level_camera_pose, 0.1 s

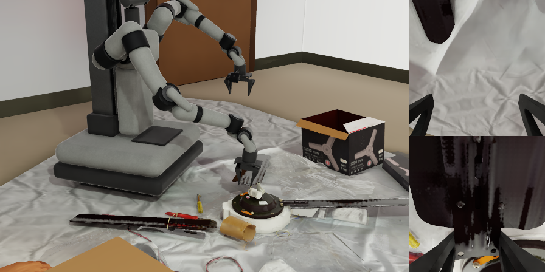R 159 811 1687, -13 99 -9, 97 10 -24, 42. L 167 588 2212, 0 100 0, -94 0 35, 89. Camera 896, 0 34 94, 100 0 0
R540703672487599491597510476042 L542647803500600500406500535089

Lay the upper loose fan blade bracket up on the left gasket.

R540703671488599491597509476000
